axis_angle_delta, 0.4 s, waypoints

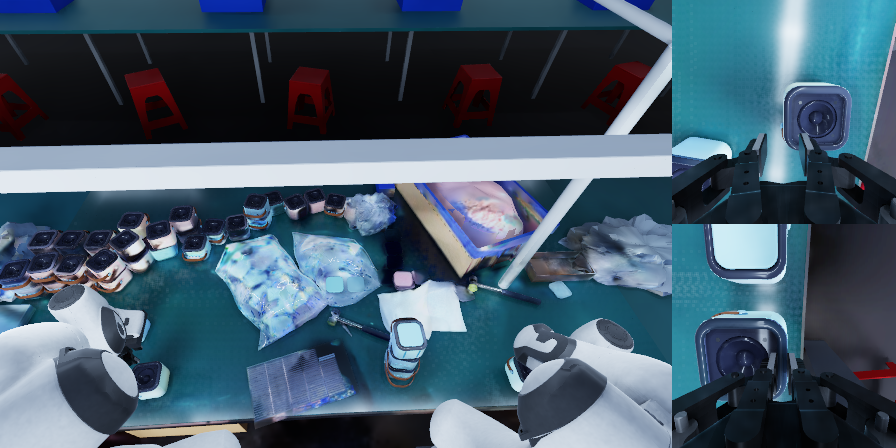R 189 -578 129, 0 -1 -100, -100 0 0, 9. L 313 555 142, 0 0 -100, -99 -11 0, 30. Camera -61 11 1114, 65 -4 -76, -5 -100 1

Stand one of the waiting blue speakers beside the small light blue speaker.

right position: 0.2 -0.2 -3.2; rotation: 0.52 -0.69 -0.49 0.5; gripper: 0.0
left position: 0.0 0.0 0.0; gripper: 3.0
